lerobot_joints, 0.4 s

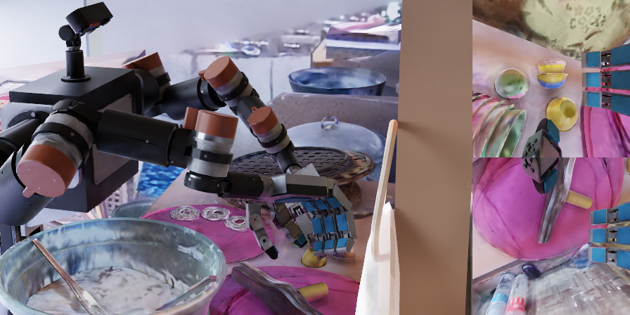R joints -138 -70 -71 56 -132 -53 67, 613 -320 174, 18 -32 -93, -88 -47 -1, 75, tips -100 -53 143, -123 -146 145, -94 -160 142, -66 -176 139. L joints -22 109 -154 46 -6 6 89, 596 -7 48, 39 26 -88, 78 -61 17, 55, tips -101 59 139, -107 128 140, -80 143 138, -51 155 133. Camera 894 -1679 825, -27 91 -32, 96 28 0
{"right_j1.pos": -137.7, "right_j2.pos": -69.6, "right_j3.pos": -70.8, "right_j4.pos": 56.0, "right_j5.pos": -132.0, "right_j6.pos": -53.0, "right_j7.pos": 67.3, "right_grip.pos": 53, "right_thumb_x.pos": -100.0, "right_thumb_y.pos": -53.4, "right_thumb_z.pos": 142.9, "right_index_x.pos": -123.3, "right_index_y.pos": -146.0, "right_index_z.pos": 144.9, "right_middle_x.pos": -94.0, "right_middle_y.pos": -159.9, "right_middle_z.pos": 141.7, "right_ring_x.pos": -66.4, "right_ring_y.pos": -176.0, "right_ring_z.pos": 138.9, "left_j1.pos": -21.9, "left_j2.pos": 108.9, "left_j3.pos": -154.2, "left_j4.pos": 45.6, "left_j5.pos": -5.7, "left_j6.pos": 5.7, "left_j7.pos": 88.6, "left_grip.pos": 38, "left_thumb_x.pos": -100.7, "left_thumb_y.pos": 59.2, "left_thumb_z.pos": 139.2, "left_index_x.pos": -107.3, "left_index_y.pos": 128.3, "left_index_z.pos": 140.3, "left_middle_x.pos": -79.6, "left_middle_y.pos": 143.1, "left_middle_z.pos": 138.4, "left_ring_x.pos": -50.7, "left_ring_y.pos": 155.0, "left_ring_z.pos": 133.4}

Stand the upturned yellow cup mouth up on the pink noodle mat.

{"right_j1.pos": -137.7, "right_j2.pos": -69.6, "right_j3.pos": -70.8, "right_j4.pos": 56.0, "right_j5.pos": -132.0, "right_j6.pos": -53.0, "right_j7.pos": 67.3, "right_grip.pos": 55, "right_thumb_x.pos": -99.7, "right_thumb_y.pos": -53.8, "right_thumb_z.pos": 142.7, "right_index_x.pos": -123.3, "right_index_y.pos": -146.0, "right_index_z.pos": 144.9, "right_middle_x.pos": -93.9, "right_middle_y.pos": -159.8, "right_middle_z.pos": 141.7, "right_ring_x.pos": -66.3, "right_ring_y.pos": -175.9, "right_ring_z.pos": 138.8, "left_j1.pos": -17.8, "left_j2.pos": 109.4, "left_j3.pos": -155.7, "left_j4.pos": 41.5, "left_j5.pos": -3.5, "left_j6.pos": 8.0, "left_j7.pos": 90.6, "left_grip.pos": 39, "left_thumb_x.pos": -100.7, "left_thumb_y.pos": 59.5, "left_thumb_z.pos": 139.1, "left_index_x.pos": -107.2, "left_index_y.pos": 128.0, "left_index_z.pos": 140.2, "left_middle_x.pos": -79.2, "left_middle_y.pos": 142.4, "left_middle_z.pos": 138.1, "left_ring_x.pos": -50.5, "left_ring_y.pos": 154.6, "left_ring_z.pos": 133.2}
